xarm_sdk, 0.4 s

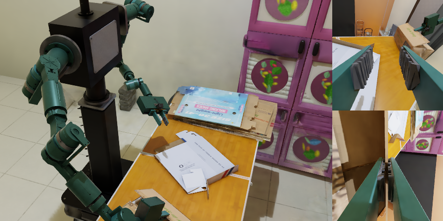R 512 -504 208, 30 77 -56, 23 51 83, 4. L 320 -12 241, 69 -67 -27, -59 -74 34, 35. Camera 789 -1239 1211, -29 77 -56, 94 35 0
right.set_servo_cartesian([512.0, -503.6, 207.7, 124.2, -1.4, 158.1])
right.set_gripper_position(47)
left.set_servo_cartesian([320.0, -12.2, 241.5, 129.1, -64.4, 9.3])
left.set_gripper_position(371)

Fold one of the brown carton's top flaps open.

right.set_servo_cartesian([508.2, -471.7, 228.2, 136.7, -1.9, 155.7])
right.set_gripper_position(0)
left.set_servo_cartesian([320.5, -10.7, 237.9, 130.1, -64.7, 8.3])
left.set_gripper_position(382)
